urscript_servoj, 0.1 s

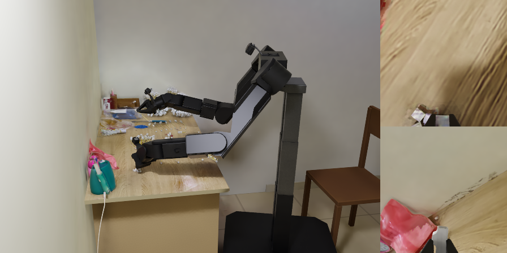R joints -37 -1 4 -66 -44 -1 37, 670 -87 188, 85 47 -25, 20 -72 -67, 9. L joints 39 -24 -23 48 26 -43 -39, 589 241 21, 48 -44 -76, -68 -73 -1, 9. Camera 123 1777 798, 13 -93 -34, -99 -14 0
servoj([-0.6417, -0.0221, 0.0695, -1.1518, -0.7703, -0.0110, 0.6383]) # right
rq_move(233) # right
servoj([0.6881, -0.4247, -0.4053, 0.8363, 0.4473, -0.7466, -0.6756]) # left
rq_move(231) # left

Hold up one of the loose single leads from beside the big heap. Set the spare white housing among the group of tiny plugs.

rq_move(255) # right
servoj([0.6922, -0.4144, -0.4138, 0.8085, 0.4410, -0.7512, -0.6634]) # left
rq_move(255) # left
